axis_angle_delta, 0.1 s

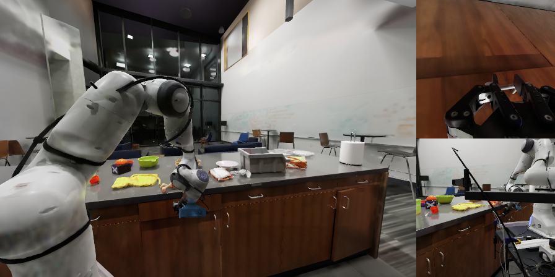R 485 70 -103, 17 55 -82, -73 63 27, 35. Camera -78 -401 409, 89 44 -11, 45 -90 -1

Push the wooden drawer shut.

position: 2.7 1.4 -1.1; rotation: -0.32 0.12 -0.94 1.9; gripper: 3.4
